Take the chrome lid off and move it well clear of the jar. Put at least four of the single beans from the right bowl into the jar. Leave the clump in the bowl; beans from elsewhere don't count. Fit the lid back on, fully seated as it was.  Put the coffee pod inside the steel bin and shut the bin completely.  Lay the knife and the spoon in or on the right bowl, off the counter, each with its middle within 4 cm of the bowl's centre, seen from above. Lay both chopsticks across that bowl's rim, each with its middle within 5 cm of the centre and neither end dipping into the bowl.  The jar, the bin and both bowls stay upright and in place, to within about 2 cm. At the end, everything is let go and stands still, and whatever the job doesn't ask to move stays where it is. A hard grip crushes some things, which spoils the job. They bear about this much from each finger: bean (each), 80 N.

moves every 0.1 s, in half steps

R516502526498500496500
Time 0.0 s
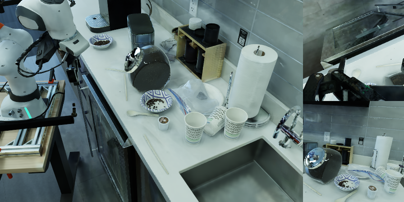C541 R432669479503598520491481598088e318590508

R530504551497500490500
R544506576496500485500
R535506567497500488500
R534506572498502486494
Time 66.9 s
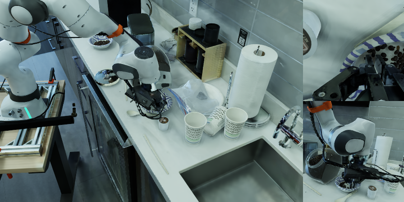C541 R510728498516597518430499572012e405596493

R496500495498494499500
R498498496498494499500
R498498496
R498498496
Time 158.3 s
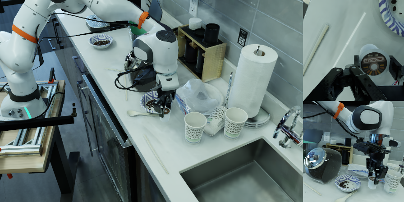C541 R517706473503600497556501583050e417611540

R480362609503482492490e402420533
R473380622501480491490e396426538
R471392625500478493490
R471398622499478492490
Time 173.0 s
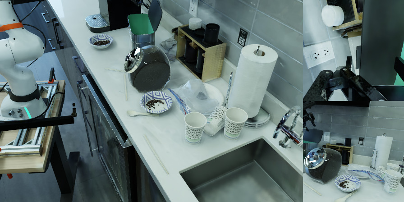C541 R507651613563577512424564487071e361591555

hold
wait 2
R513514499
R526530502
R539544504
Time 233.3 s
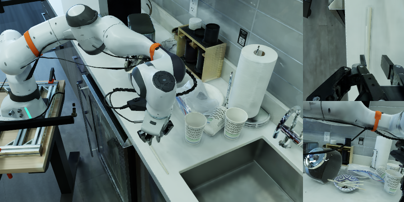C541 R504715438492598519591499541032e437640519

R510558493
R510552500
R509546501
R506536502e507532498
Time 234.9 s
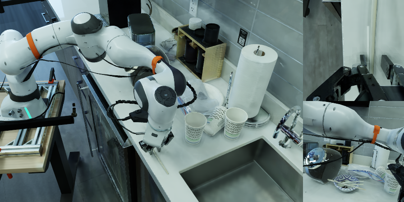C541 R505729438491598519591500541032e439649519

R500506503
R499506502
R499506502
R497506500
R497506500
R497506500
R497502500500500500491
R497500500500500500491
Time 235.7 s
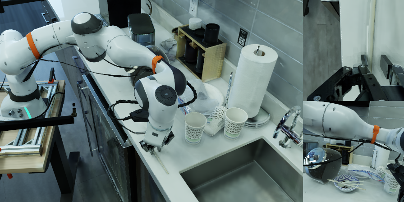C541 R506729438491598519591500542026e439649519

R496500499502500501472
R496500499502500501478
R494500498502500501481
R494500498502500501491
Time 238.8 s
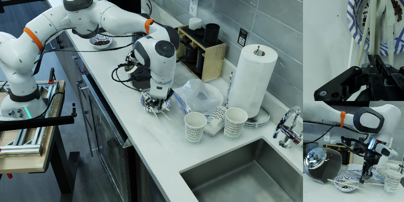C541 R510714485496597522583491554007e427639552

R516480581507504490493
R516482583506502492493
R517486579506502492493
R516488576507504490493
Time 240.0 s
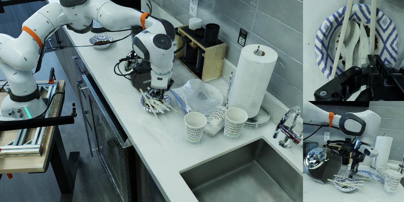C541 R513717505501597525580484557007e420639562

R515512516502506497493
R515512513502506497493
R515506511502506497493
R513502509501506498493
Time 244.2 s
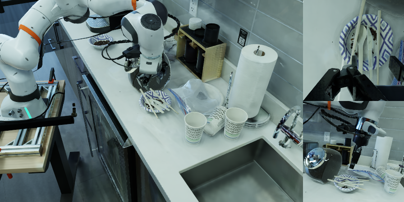C541 R503694498502597525583484553061e414627562

R463474503503496500532
R473482507504496498523
R479490512504494498514
R483494513501494498505
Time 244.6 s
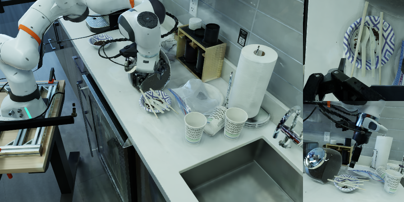C541 R501692497503597525583484553088e413625562

R483494513
R485494514
R487494511
R491498506
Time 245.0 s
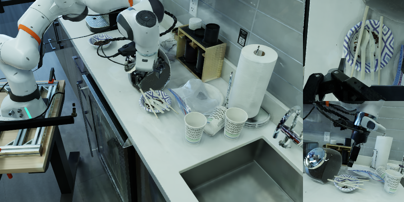C541 R500691499502596526582483555088e412625563

R494500501
R498502496
R501502496
R501502496
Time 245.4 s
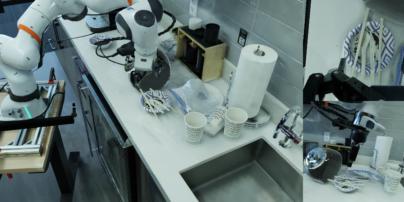C541 R499691499503596526582483555088e411625564

R502502497
R502502497
R502502497
R502502497
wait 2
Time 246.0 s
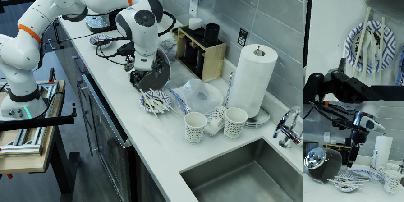C541 R499691499502597525582484555088e412626564

R504500501
R504498501
R504498501
R504498501
R504498501
R504500501
R504500501
R504500501
R504500501
R503500502
hold
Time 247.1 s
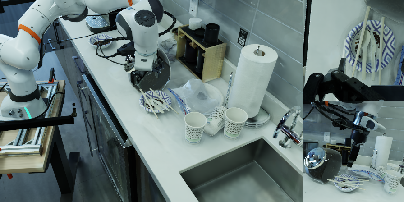C541 R499691499503597526582483555088e412626564

hold
hold
hold
hold
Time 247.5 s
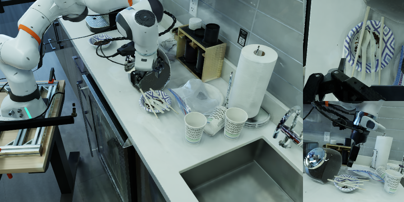C541 R499691499503597526582483555088e412626564

hold
hold
hold
hold
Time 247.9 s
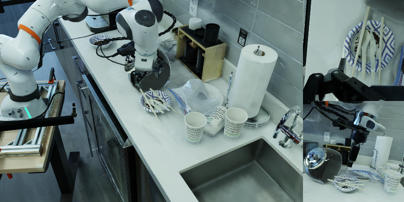C541 R499691499503597526582483555088e412626564

done
